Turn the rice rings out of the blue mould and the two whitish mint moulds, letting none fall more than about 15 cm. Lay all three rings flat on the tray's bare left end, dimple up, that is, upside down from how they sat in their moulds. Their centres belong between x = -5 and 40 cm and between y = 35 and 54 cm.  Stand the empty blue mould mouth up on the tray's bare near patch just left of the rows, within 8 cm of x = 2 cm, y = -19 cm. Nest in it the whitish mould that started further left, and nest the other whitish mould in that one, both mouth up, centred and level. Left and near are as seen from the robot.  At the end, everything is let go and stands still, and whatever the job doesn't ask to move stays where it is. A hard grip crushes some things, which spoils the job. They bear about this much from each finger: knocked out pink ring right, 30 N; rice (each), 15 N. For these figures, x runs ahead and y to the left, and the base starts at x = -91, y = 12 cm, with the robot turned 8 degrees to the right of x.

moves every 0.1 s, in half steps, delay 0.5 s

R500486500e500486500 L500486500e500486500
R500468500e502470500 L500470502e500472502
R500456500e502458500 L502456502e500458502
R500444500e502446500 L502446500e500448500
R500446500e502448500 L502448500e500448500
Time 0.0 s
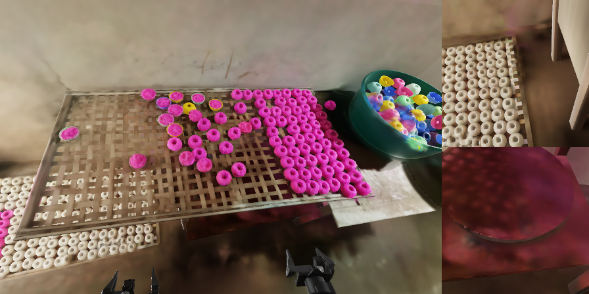C559 R592686259507551586598482502099e603666141 L453690248487553583599513507099e453666130

R500452500e502454500 L502454500e500454500
R500458500e500460500 L502460502e500460502
R502464500e500466500 L502466502e500466502
R500472500e500472500 L502472502e500472502
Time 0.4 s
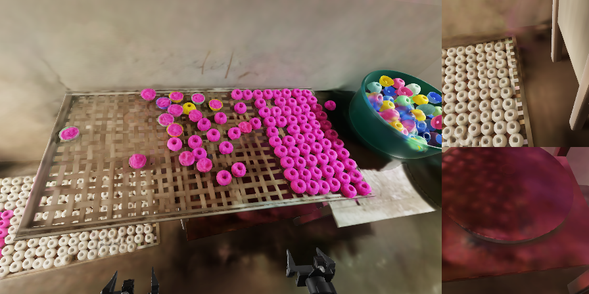C559 R592684259507551586598482502099e603664141 L453689248487553583599513507100e453665130

R500478500e502478500 L502478500e500478500
R500484500 L502484500
R500488502 L500490500
R502492502 L500490502
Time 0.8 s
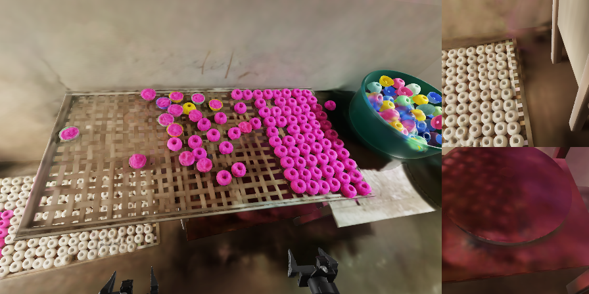C559 R592681259507551586598482502099e603661141 L453686248487553583599513507100e453662130

R500492502 L500490502
R500492502 L500492502
R502494502 L500494500
R502496500
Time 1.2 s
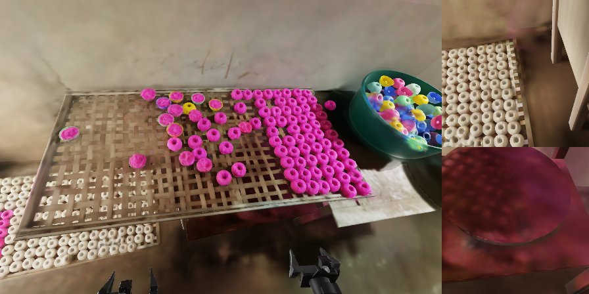C559 R592679259508551586598482502099e603659141 L453684247487554583599513507100e453660130

hold
hold
hold
R498500496 L488474493500496498476
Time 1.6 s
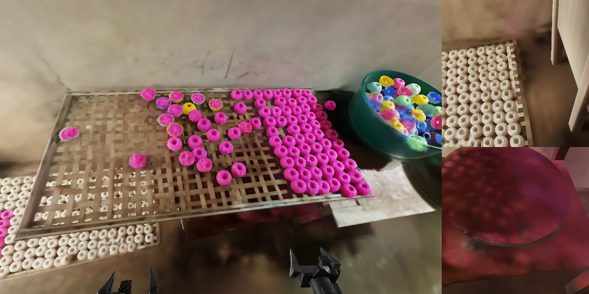C559 R592678259508551586598482502099e603659141 L453683248487554583599513507100e453660130

R500498492 L477448487500490498476
R501500482 L453406479506482498488
R502504472 L436386468508476496500
R502508460 L420382459508474496500
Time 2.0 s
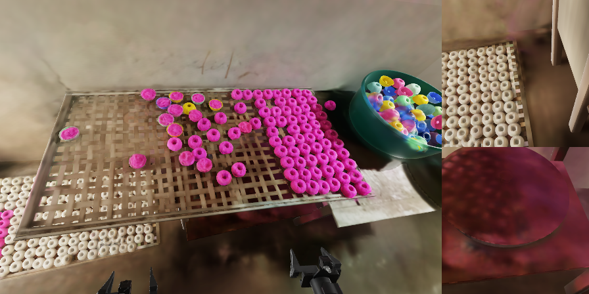C559 R592678259508551586598482502099e603659141 L453683248487553584599513507100e453660130

R505506454 L415386455508474498500
R507502450 L403400448508474498500
R507500448 L399410444510472497500
R509500448 L390424437508472498500
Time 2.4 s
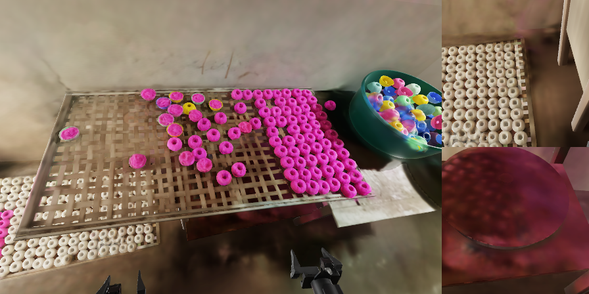C559 R592677258507550586598482502099e603659140 L448672245481555581598511515074e453660129

R511498449 L392434435506474496500
R513498451 L382442433504472498500
R513498453 L380446433506472500500
R512498461 L384462431504474500500
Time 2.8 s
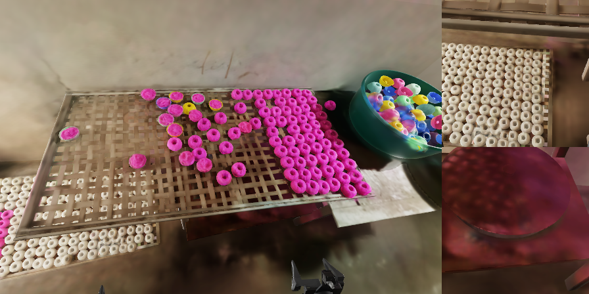C559 R591678249507551586598482503099e604660132 L431652236469553579594507533074e449659127

R512498467 L386474431504476498500
R511498479 L409486444502482498500
R511500483 L430496458500484500500
R511498491 L463508478498492498500
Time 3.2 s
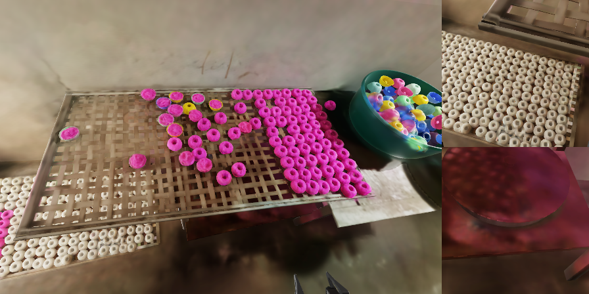C559 R592678240506551586598482503099e605659123 L410639224457551574587503549074e442656123

R510500493 L481516489496496496500
R510502497 L488516493
R510502497 L488514493
R510502497 L488514493
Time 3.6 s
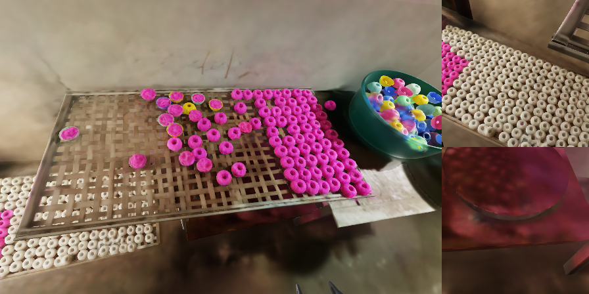C559 R592678235506551586598482503099e605659118 L393633214448548571581500559074e436653118

R510502497 L488514493
R506502496 L492510496
R504502496 L496506498
hold
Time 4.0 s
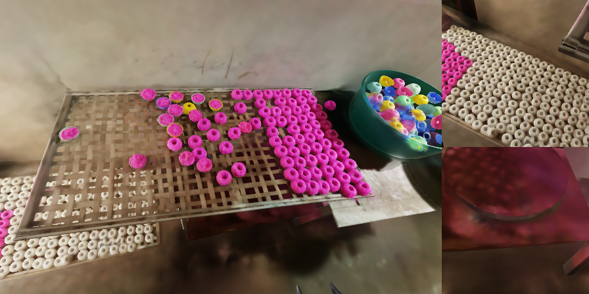C559 R592678234506551586598482503099e606658117 L390632212447548570579500561074e435653117

hold
hold
B504503495
B508505489
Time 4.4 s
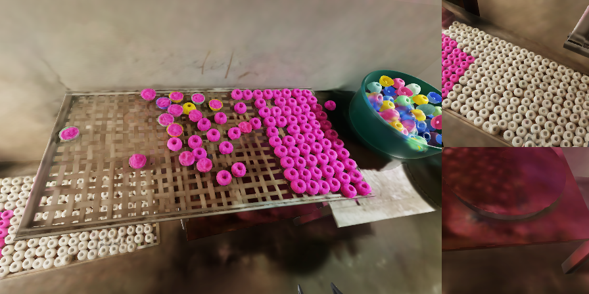C559 R593678234507551586598482502099e606658117 L388634212446549569579500562074e435653116

B512507484
B515509482
B516511480
B517511479
B517511480
B517511480
B516511480
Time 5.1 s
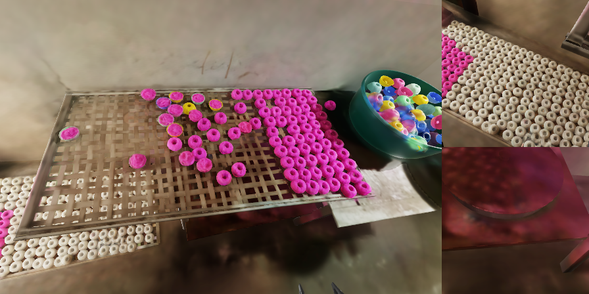C559 R595678234508551586598482501099e605658117 L389634214447550569579500561074e435653119

B516511480
B516511480
B516511480
B516511480
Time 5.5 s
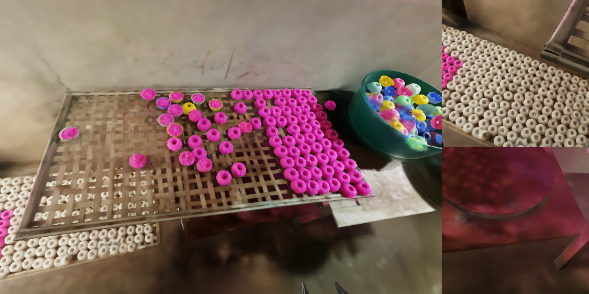C559 R598678236512551585598482497099e603658118 L391634224450550571582500558074e433653126

B516511480
B516511480
B516511480
B516511479
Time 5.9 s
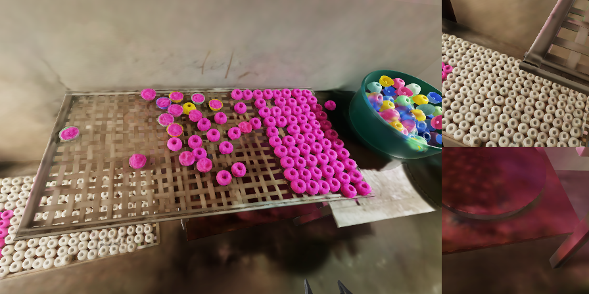C559 R600678237515551585598482493099e601658119 L394634233453550573584500554074e432653134

B517511479
B517512479
B517512480
B516512480
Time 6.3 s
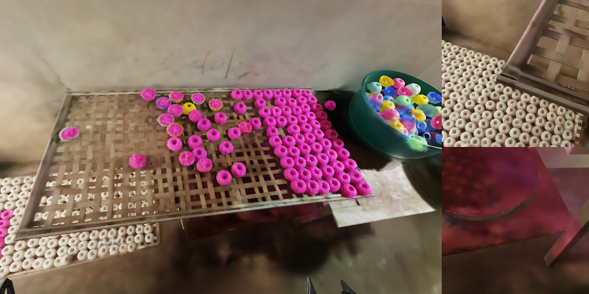C559 R603678238518551584598482490099e600658120 L396634241455550575586500551074e431653141

B516511480
B516511480
B516511480
B516511480
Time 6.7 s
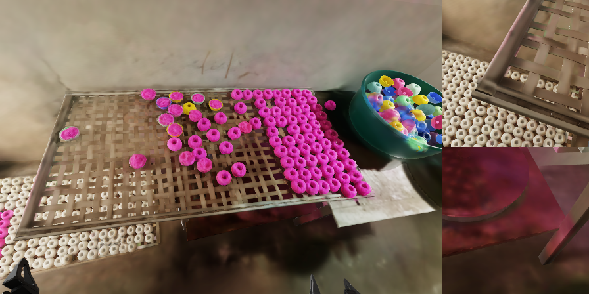C559 R606678238522551583597482485099e598658121 L400634252459550576588500547074e430653150

B516511480
B516511480
B516511480
B516511480
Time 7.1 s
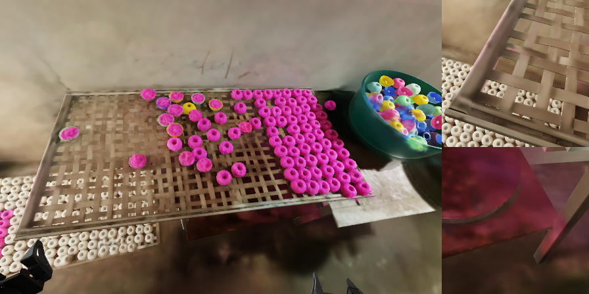C559 R609678239525551582597482481099e596658122 L403634261462550578590500544074e429653158

B516511480
B516511480
B516511480
B516511480
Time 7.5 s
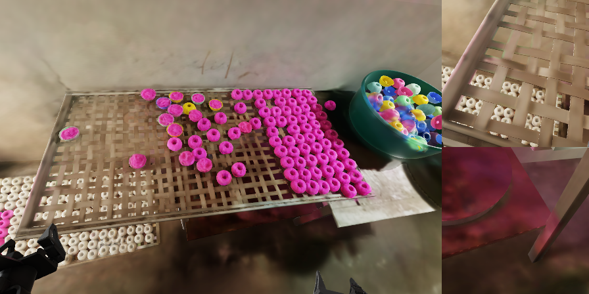C559 R612678240529551581596482477099e594658123 L407634269465550580591500540074e429653165

B516512479
B516512479
B516512479
B516511480
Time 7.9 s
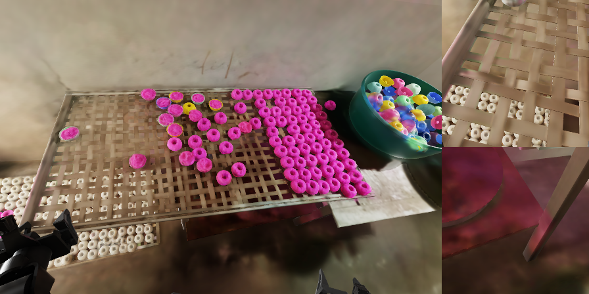C559 R615678240532551580595482474099e592658125 L412634278468550581593500537074e429653173

B516511480
B516511480
B516511480
B516511480
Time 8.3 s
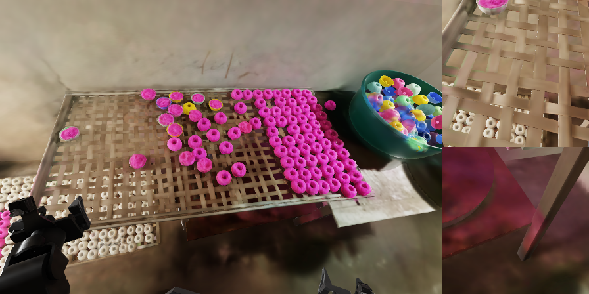C559 R618678241535551578594482470099e591658126 L416634287472550582594500533074e430653181

B516511480
B516511480
B515511480
B515511480
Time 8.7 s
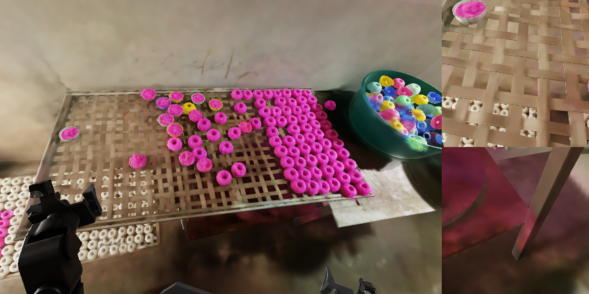C559 R621678241538551577592482466099e589658127 L421634295475550583596500529074e430653189

B515511480
B516512480
B516512480
B516512480
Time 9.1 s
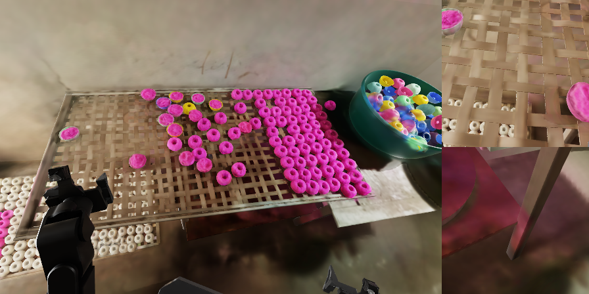C559 R624678241541551575591482462099e588658129 L427634303478550584597500525074e431653197

B516511480
B516511480
B516511480
B515511479
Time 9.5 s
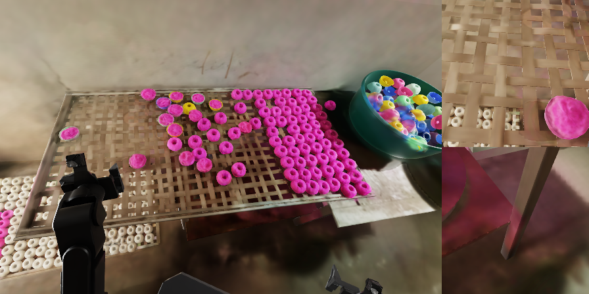C559 R627678241544551574589482459099e586658130 L432634311482550585598500521074e433653204

B515511480
B515511480
B515511480
B516511480
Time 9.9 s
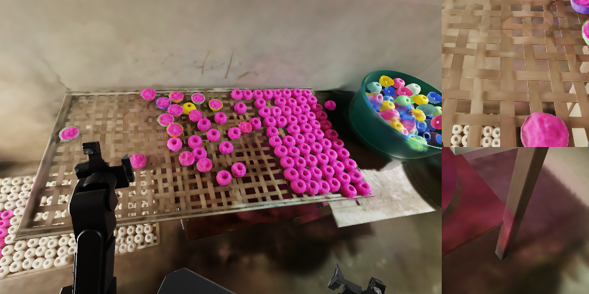C559 R630678241547551572588482455099e585658132 L438634318485550586598500517075e434653212

B516511480
B516512480
B516512480
B515511480
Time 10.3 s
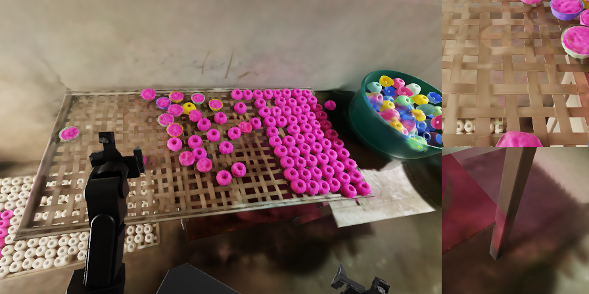C559 R633678241550551570586482452099e583658134 L444634326488550586599500513075e436653220

B515511480
B515511479
B515511479
B516511480
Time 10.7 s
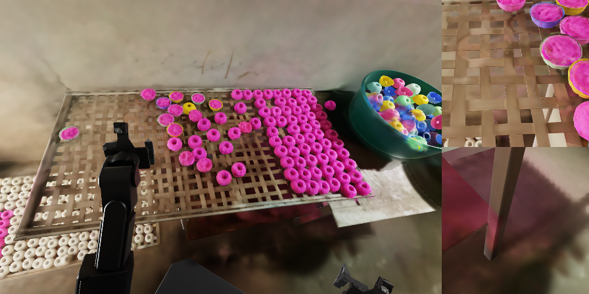C559 R636678240553551568584482448099e582658135 L451634333492550586600500509075e439653227

B516511480
B516510480
B516510480
B516510480
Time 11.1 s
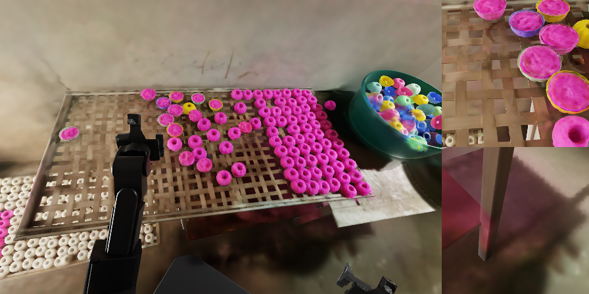C559 R638678240555551566582482445099e581658137 L457634340495550587600500505075e441653235

B517509480
B517509480
B517509480
B517509480
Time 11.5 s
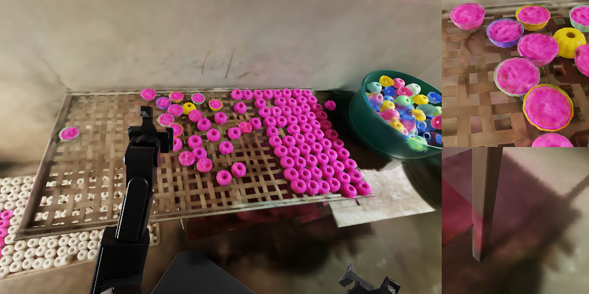C559 R641678239558551563579482442099e579658139 L464634346499550587600500501075e444653242

B513506485
B509504491
B506502496
hold
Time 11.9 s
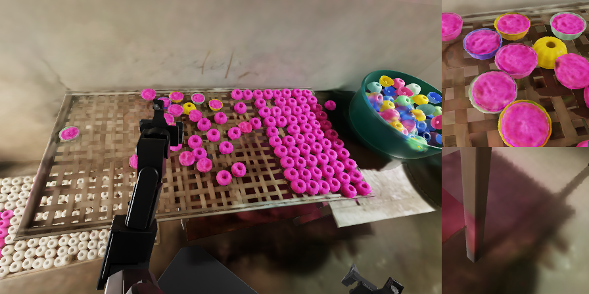C559 R644678239560551561577482439099e578658141 L471634353502550587600500497075e446653249

hold
hold
hold
hold
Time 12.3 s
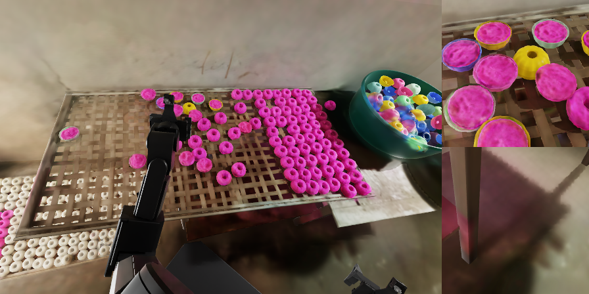C559 R646678238562551559575482436099e577658142 L477634357505550587600500494075e449653255

L488504514494492502500
L477508529488484501500
L466514554484478500500
L463518567482474499500
L463532572482476499500
L468538573483482498500
L469544568484486500500
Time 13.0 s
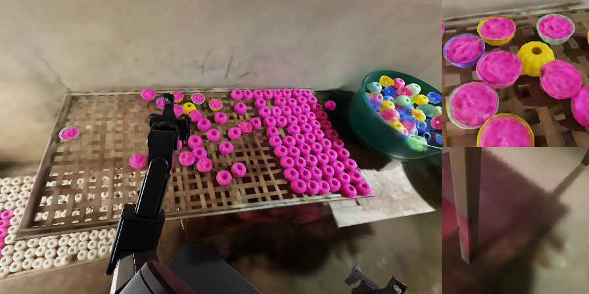C559 R646678238562551559575482436099e577658143 L475636359502553585600500498075e450652257

L472542565487488500500
L477542561488492501500
L480542559490496500500
L486536547492498499500
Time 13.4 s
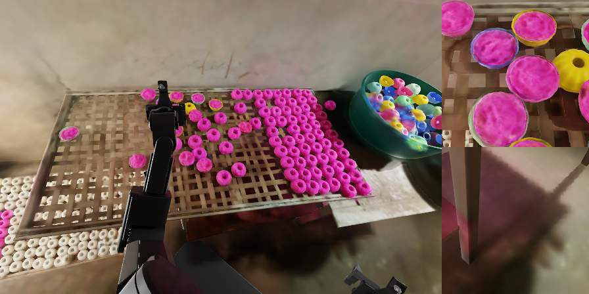C559 R646678238562551559575482436099e577658143 L468640371490562577599499514075e454650269

L491532537493500498500
L499516521
L499504508
L501494504
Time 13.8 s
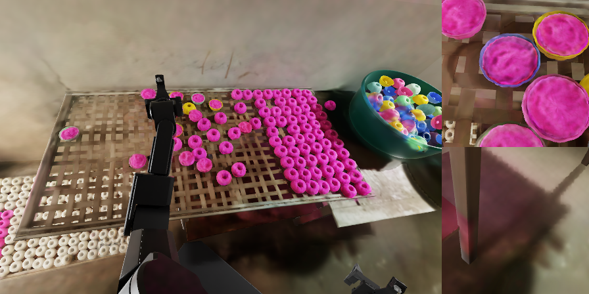C559 R646678238562551559575482436099e577658143 L463648383485568572598500521075e457646277

L501492504
L501492504
L501492504
L501496502
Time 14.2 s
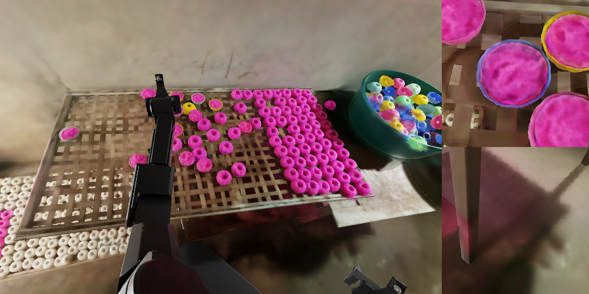C559 R646678238562551559575482436099e577658143 L462654388485571569598500522075e458644282

L503498500
hold
hold
hold
hold
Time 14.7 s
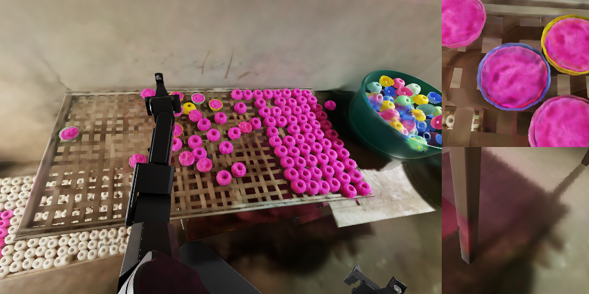C559 R646678238562551559575482436099e577658143 L462653389485571569598500522075e457643282

L494512518
L487526535
L482542545
L481548548
L486546537
L488540527
L490532520
L492528519
